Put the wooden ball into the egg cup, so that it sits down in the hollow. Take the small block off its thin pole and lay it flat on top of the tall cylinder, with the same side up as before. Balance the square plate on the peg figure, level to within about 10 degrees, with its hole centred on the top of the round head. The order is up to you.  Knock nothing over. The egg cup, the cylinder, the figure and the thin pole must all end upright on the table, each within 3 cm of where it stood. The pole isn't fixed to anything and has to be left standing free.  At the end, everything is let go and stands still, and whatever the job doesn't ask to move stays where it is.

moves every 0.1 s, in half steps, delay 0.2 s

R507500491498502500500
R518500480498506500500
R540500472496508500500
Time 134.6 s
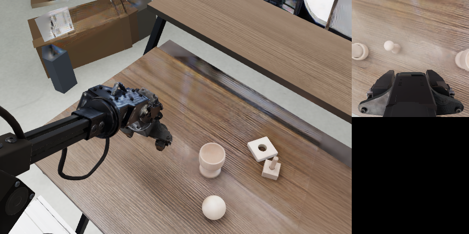C552 R486632339504594533408490538050

R559500466492508501500
R577500446484508500500
R590500433478504498500
R589504425474500500500
R581508424472498503500
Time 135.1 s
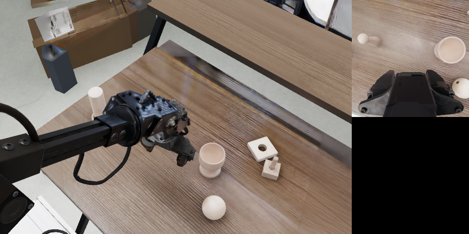C552 R501632328503598521409494542050

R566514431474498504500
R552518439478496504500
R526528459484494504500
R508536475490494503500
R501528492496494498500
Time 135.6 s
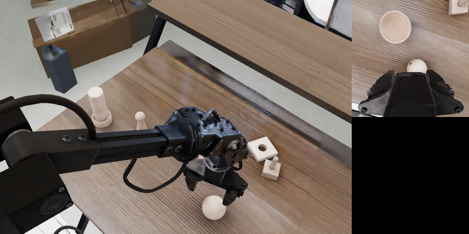C552 R515636313498600501408497539050

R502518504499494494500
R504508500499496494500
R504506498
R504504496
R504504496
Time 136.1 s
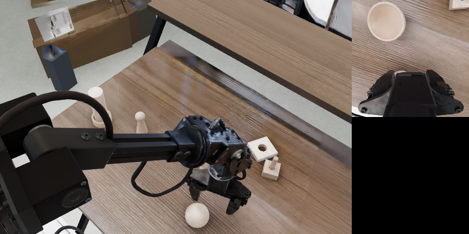C552 R515639312498600500407498537050

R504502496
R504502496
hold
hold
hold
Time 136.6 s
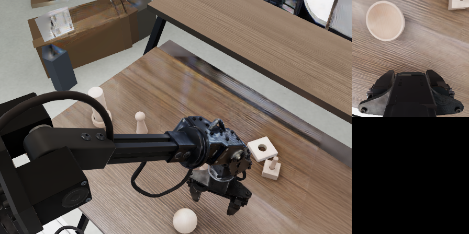C552 R516640312499600500407499537050

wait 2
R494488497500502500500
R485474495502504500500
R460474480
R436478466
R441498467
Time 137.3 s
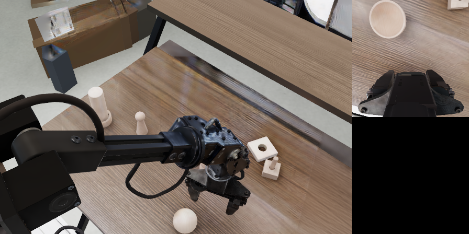C552 R513637310501600501407501537050

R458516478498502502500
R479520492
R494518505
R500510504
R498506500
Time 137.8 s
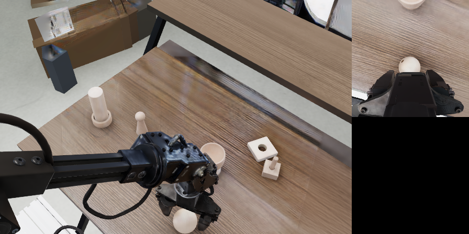C552 R504639306500600500407500537050

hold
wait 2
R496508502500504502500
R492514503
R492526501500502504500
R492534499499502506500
